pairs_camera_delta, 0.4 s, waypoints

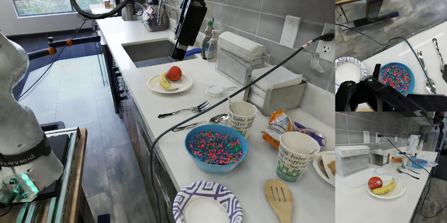R 20 -127 426, -28 66 70, 9 -71 70, 88. Camera 485, -4 -84 -55

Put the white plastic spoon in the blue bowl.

position x=+19 y=+28 z=+16 rotation rx=-2.2 ry=-8.2 rz=-6.5
